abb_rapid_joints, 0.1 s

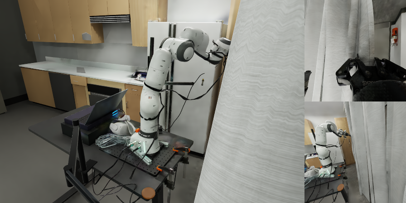R joints 34 14 33 -90 -73 95 93, 510 470 514, 83 -35 -44, 32 94 -14, 46. Camera 557 -842 750, -50 78 -37, 84 54 0
MoveAbsJ [34.2,14.3,32.5,-89.8,-73.4,95.2,93.4], vmax, fine, tool0;
g_MoveTo 45.6;

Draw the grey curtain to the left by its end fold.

MoveAbsJ [34.5,14.8,32.4,-89.2,-73.5,94.5,93.5], vmax, fine, tool0;
g_MoveTo 74.8;
